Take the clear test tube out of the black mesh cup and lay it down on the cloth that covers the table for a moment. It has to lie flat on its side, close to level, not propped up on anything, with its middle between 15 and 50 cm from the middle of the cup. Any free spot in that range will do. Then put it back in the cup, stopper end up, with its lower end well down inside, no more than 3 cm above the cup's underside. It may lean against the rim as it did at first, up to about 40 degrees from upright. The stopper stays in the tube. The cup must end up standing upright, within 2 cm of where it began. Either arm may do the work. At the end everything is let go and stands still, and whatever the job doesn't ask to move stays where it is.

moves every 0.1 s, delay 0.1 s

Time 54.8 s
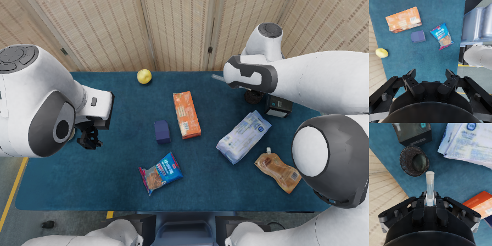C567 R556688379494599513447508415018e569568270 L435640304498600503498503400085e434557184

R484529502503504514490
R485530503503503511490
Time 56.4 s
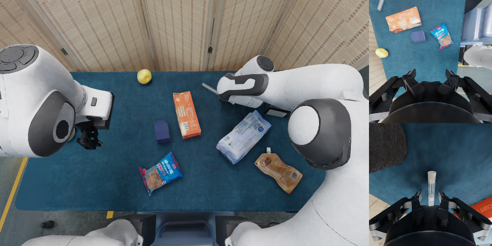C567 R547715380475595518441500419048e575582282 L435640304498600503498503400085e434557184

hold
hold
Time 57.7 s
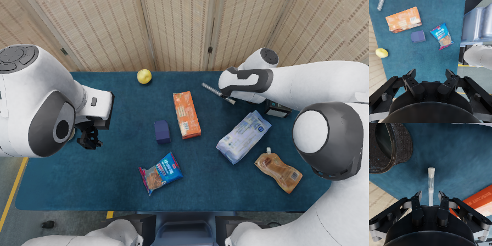C567 R547706380475595518441500419049e574577278 L435640304498600503498503400085e434557184

hold
hold
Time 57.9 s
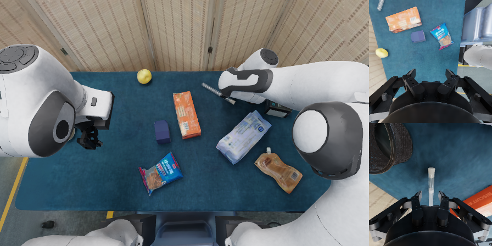C567 R547706380475595518441500419049e574577278 L435640304498600503498503400085e434557184

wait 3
R499509499
R497518498
R498520499
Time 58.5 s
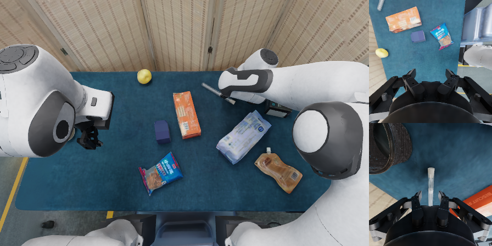C567 R546707380474595518441499419049e574578279 L435640304499600503498503400085e434557184

R499515501
R501508502
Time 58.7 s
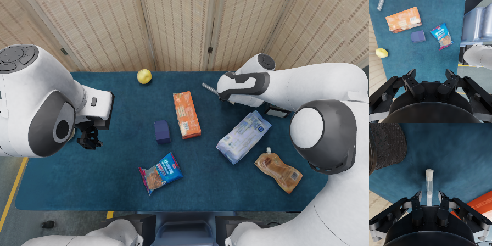C567 R546712379474595518441499419049e574580281 L435640304499600503498503400085e434557184

R501508502
R500507501500500499460
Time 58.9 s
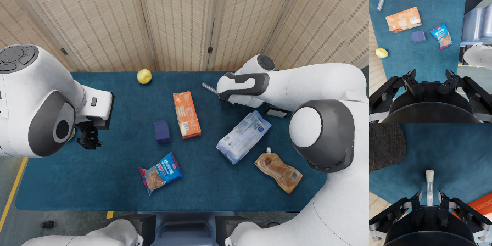C567 R546713379474595518441499419049e574581281 L435640304499600503498503400085e434557184

R500503501500500499460
R500500501500500499460
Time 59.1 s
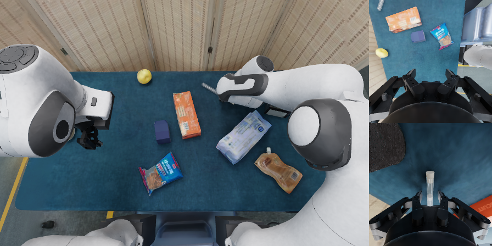C567 R546714379475595518441500419041e574581282 L435640304499600503498503400085e434557184

R501500500500500500464
R501501500500500500473
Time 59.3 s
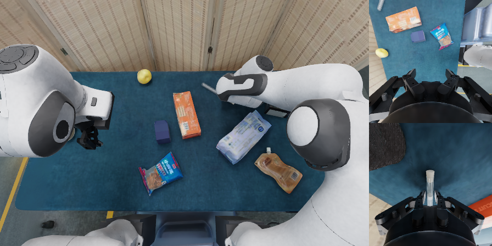C567 R546714380475595518441500419023e574581282 L435640304499600503498503400085e434557184

R500501500500500500481
R500501500500500500482
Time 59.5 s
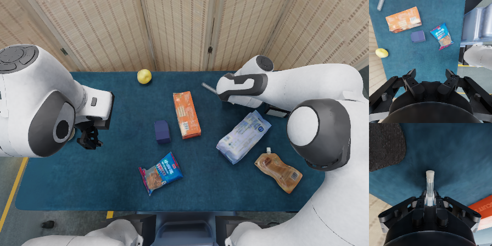C567 R546714380475595518441500419018e574581282 L435640304499600503498503400085e434557184

R500501500500500500482
R500501500500500500482
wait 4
R501488500
R502476500
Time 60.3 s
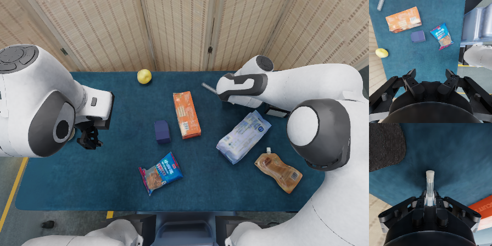C567 R546714380475595518441500419018e574581282 L435640304499600503498503400085e434557184

R507457499500499499490
R511449496499499498490
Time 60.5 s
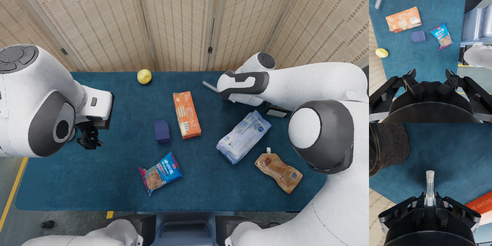C567 R547708380475595518441500419018e573578279 L435640304499600503498503400085e434557184

R516454495498497492490
R517463495496495487490
